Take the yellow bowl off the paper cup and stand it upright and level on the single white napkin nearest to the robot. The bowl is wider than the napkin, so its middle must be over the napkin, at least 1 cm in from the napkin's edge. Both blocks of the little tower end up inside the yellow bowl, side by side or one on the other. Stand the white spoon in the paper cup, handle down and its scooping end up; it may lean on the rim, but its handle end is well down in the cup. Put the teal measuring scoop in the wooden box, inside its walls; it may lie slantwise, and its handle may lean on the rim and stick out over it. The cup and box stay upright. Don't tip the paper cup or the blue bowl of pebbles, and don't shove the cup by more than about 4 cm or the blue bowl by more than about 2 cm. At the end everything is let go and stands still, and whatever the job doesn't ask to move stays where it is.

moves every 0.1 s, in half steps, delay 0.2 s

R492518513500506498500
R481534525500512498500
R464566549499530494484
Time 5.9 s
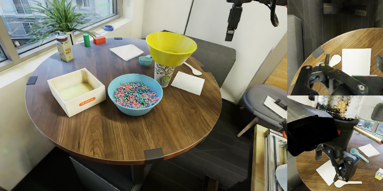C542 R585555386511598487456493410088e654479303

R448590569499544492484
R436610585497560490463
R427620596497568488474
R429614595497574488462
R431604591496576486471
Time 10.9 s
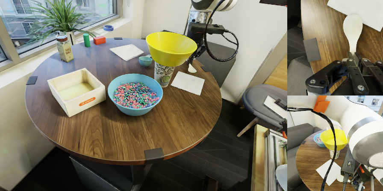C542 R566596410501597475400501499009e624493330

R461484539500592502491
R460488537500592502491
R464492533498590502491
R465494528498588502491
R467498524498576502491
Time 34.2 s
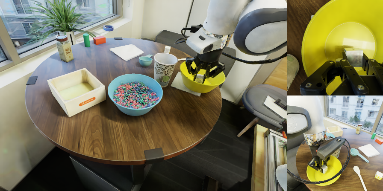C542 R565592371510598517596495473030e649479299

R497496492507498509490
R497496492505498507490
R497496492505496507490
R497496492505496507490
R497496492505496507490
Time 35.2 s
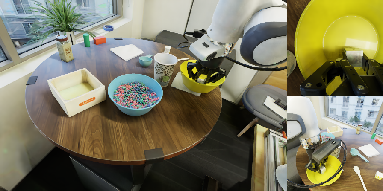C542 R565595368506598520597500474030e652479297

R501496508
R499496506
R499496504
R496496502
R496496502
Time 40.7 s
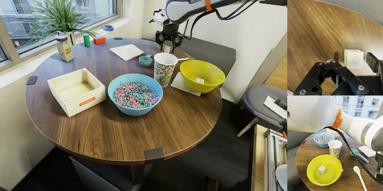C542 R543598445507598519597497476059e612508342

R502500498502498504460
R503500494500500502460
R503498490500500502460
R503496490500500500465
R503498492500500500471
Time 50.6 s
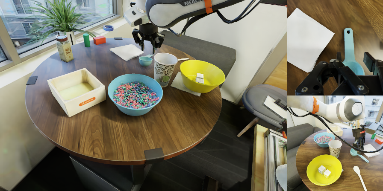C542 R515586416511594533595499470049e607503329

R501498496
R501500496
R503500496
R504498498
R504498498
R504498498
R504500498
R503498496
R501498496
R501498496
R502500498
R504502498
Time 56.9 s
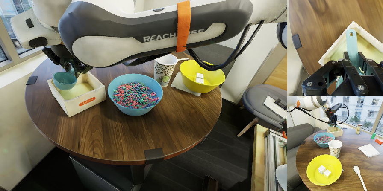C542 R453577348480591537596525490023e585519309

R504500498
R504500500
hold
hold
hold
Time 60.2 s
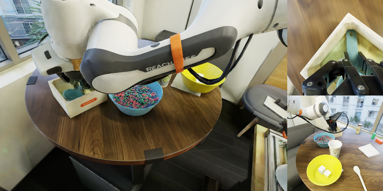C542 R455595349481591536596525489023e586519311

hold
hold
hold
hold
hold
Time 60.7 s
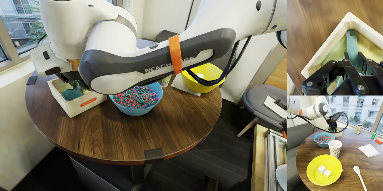C542 R454595349480591536596525489023e585519311

R502500500500500498517
R502500500500500498517
R502498500500500498517
R502498500500500498509
R505478495
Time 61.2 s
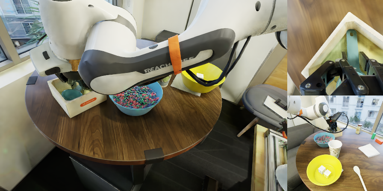C542 R454595349480591536596526489036e585520311

R509458493
R531422506500502498500
R555394519500502496500
R588370542501514490500
R616358558502522486500
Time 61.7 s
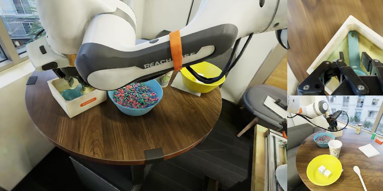C542 R454589349480591537596526488040e586518311

R638370572502534482500
R649386576502540480500
R656416585501546478500
R658438591502548480500
R657462597502548480508
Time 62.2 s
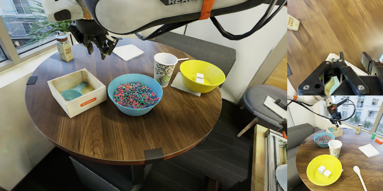C542 R472565363495590544594519472040e593508311

R658478603502546482508
R660496605504546481508
R662506605504546481500
R664528601505548479506
R661546597505548479500
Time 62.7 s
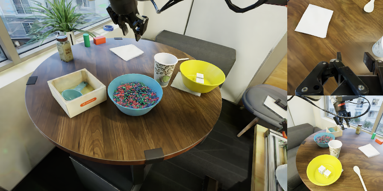C542 R497557382518588545585509448049e598504314

R652574588507548479507
R643596581507548479500
R628620571507544479500
R613638565508540481500
R591632551506528485500
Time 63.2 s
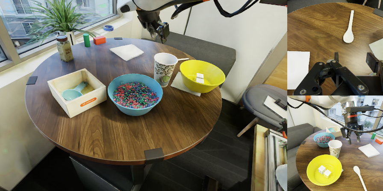C542 R526568404544582538563502423058e600505321

R572620541505518491500
R543576525504508498500
R525538509
R512510501
R506498497
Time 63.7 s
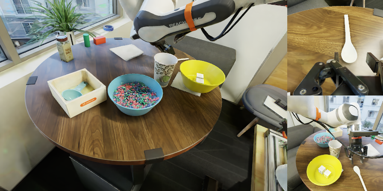C542 R541590414557576531550498413058e597510326

R506498497
R505498495
R507498495
R509498493
R507500493
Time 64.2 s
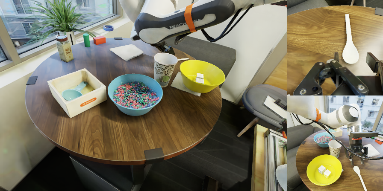C542 R541590414556576532549500413058e597510326

R503502496
R502502498
hold
hold
R499502504
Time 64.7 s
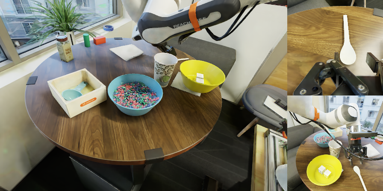C542 R542590413556577532550500413058e599508325

R499500504
hold
hold
hold
R496500500
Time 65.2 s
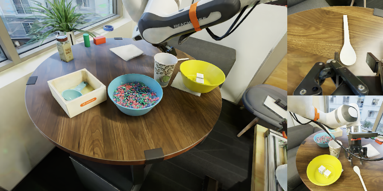C542 R542590413556577532550500413058e599508326

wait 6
R505514507
R509528511
R516542516
R523552519
R524552515
R521548509
R516532502
R510520499
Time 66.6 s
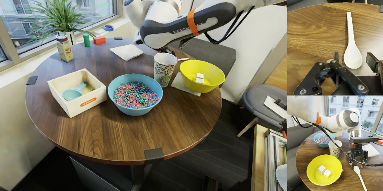C542 R543596416556577532550500413058e599509327

R508510497
R508510497
R508510497500498500460
R508508497500498500460
R509510495500500500460
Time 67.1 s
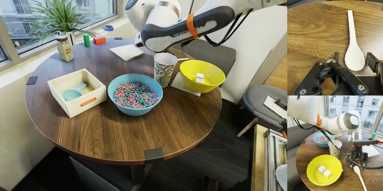C542 R544599417556577532550500413058e599510328

R509510493500500500460
R509512493498500498464
R509512493498500498464
R509512493498500500464
R509512493
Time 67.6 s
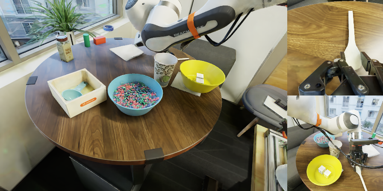C542 R544598417555577533551501414036e599509328

R509512493
R509512493
R509494493
R509476493
R506434485493498507490
R503392477486496516490
R500352466470490534490
R498330452454486550490
R501326439445484559490
R502330433441482564490
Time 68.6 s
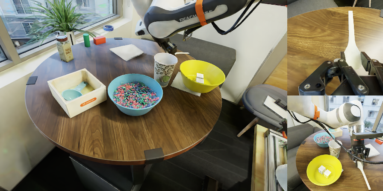C542 R542586416547583531553501415036e604504326

R497350424442478566490
R489370415444476565490
R482390407443476563490
R478404404443476563490
R470412391444474565490
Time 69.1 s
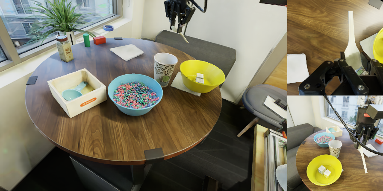C542 R540556408507600503561499420036e622491324

R465416381446474567490
R461424366448476565490
R459428352450476565490
R464450359462480551490
R470470371472484538490
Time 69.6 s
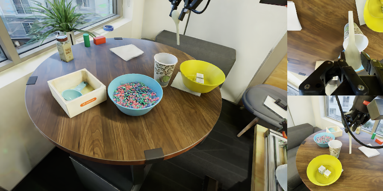C542 R532540390469590470569500428036e632486321

R485484409485488524490
R491488445492492517490
R495488472498496514490
R496484484500496514490
R495484489499496512490
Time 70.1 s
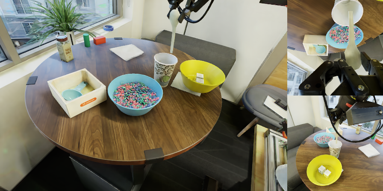C542 R528538373459579455574500433036e637483315

R495482489499496512490
R497484492499498510490
R498490496499498506490
R500496498
R502500502
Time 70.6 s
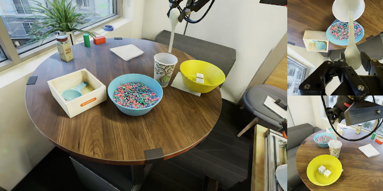C542 R528536372455577454575504434036e638482314

hold
R498522502
R494542503
R492570501
R490590501
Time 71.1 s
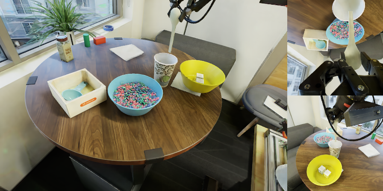C542 R528537372455576454575504434036e638482314

R490602499
R490606499
R490600497
R490594497
R488578498
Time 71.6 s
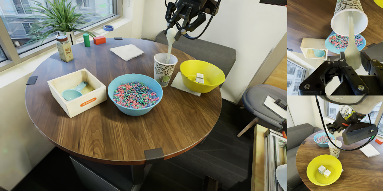C542 R528553372455576454575504434036e637483314

R488562499
R488538499
R488518499
R486506500
R486502500
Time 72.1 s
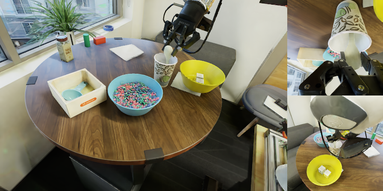C542 R528565372455576454575504433036e636483316

R486502500
R488502499
R490502501
R492500503
R495500505
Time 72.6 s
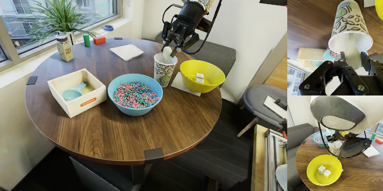C542 R528566371455576454575504434036e635483316

R495498505
R497498504
hold
hold
hold
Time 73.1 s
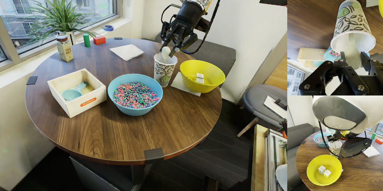C542 R527566372455576454575504434036e635484317

R504498498
R504498498
R504498498
R504498498
R504498498
R504498498
R504498498
R504498498
R504498498
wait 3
R502498500502500500520
R502498500502500500520
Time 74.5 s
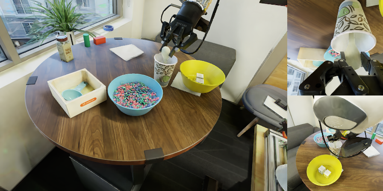C542 R527566372455576453575504434036e634484317

R502498500502500500520
R502498500502500500513
R509478509
R518460516
R527430525500500500507
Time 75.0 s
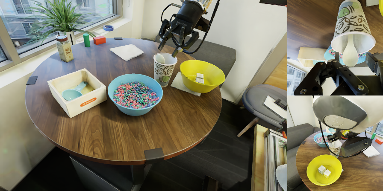C542 R527565372455576454575504434056e635484317

R536410534502500498507
R536408534502500498529
R532414532501500496524
R521446522501498496521
R512478515501498496511
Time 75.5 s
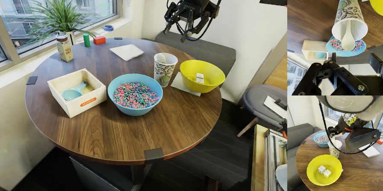C542 R531551376453575454574505433072e637483316

R505502509
R503512506
R503514506
R501514508
R501512506
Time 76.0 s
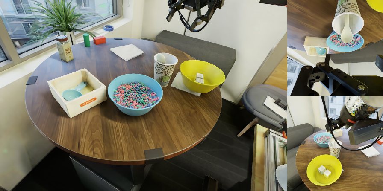C542 R533545377453575454574505433088e639483315

R499508506
R497504504
R496500502
R496498500
hold
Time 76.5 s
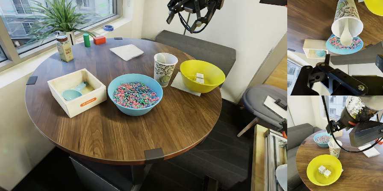C542 R533547378455576454575504434088e638483316

hold
hold
hold
hold
hold
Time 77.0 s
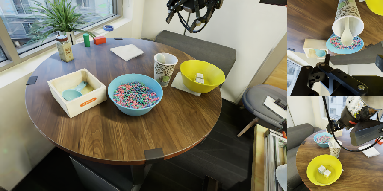C542 R533547378455576454575504434088e638483316

hold
hold
hold
hold
hold
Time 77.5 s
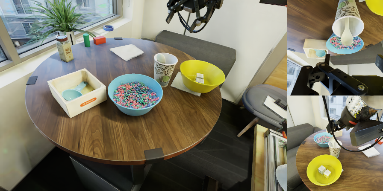C542 R533547378455576454575504434088e638483316

hold
hold
hold
hold
hold
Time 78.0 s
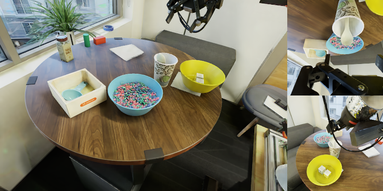C542 R533547378455576454575504434088e638483316

done
